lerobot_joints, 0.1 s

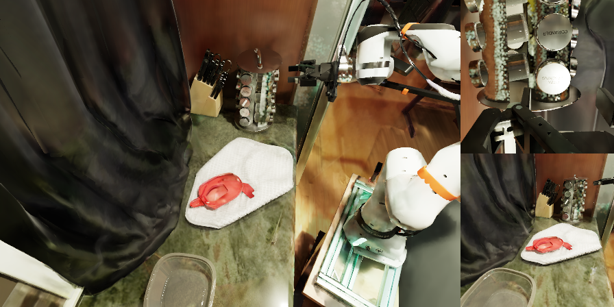R joints 14 -28 -58 -142 78 131 -125, 489 -249 308, 91 38 -19, -38 92 0, 71. Camera 207 598 880, 35 -53 -78, -84 -55 0
{"j1.pos": 14.1, "j2.pos": -28.2, "j3.pos": -57.8, "j4.pos": -141.6, "j5.pos": 77.9, "j6.pos": 131.5, "j7.pos": -125.3, "grip.pos": 81}

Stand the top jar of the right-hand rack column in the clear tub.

{"j1.pos": 19.3, "j2.pos": -23.1, "j3.pos": -59.9, "j4.pos": -139.0, "j5.pos": 83.0, "j6.pos": 131.6, "j7.pos": -127.8, "grip.pos": 80}
